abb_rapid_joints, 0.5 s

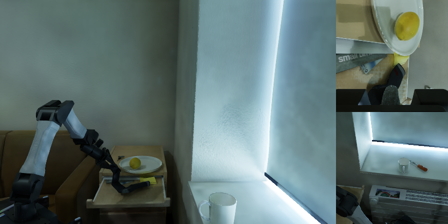R joints 26 123 75 -7 39 -37, 461 81 112, 68 -38 -63, 45 -47 76, 18. Camera -311 -813 568, 81 58 -14, 58 -81 1
MoveAbsJ [25.9,122.9,74.7,-6.8,39.4,-36.9], vmax, fine, tool0;
g_MoveTo 17.7;

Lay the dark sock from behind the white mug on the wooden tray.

MoveAbsJ [27.3,129.3,72.1,-2.0,39.4,-29.8], vmax, fine, tool0;
g_MoveTo 0.0;
